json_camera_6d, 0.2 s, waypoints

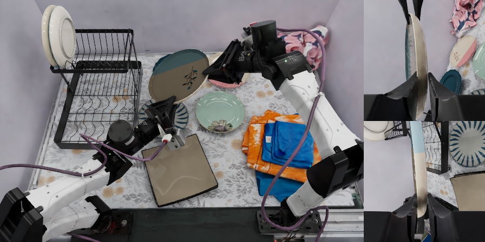R 77 -140 801, -70 -14 70, 57 50 66, 14. L -22 -56 807, 77 -60 19, 41 71 57, 13. Camera 964, -2 -52 -86
{"right": {"position": [0.077, -0.140, 0.801], "rotation": [0.442, -0.855, 0.272, 0.565, 0.500, 0.656], "gripper": 0.014}, "left": {"position": [-0.022, -0.056, 0.807], "rotation": [0.479, 0.367, -0.797, 0.414, 0.707, 0.574], "gripper": 0.013}}

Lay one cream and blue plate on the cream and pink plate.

{"right": {"position": [0.072, -0.141, 0.813], "rotation": [0.433, -0.858, 0.275, 0.567, 0.497, 0.657], "gripper": 0.000}, "left": {"position": [-0.018, -0.053, 0.805], "rotation": [0.459, 0.371, -0.807, 0.406, 0.720, 0.562], "gripper": 0.000}}
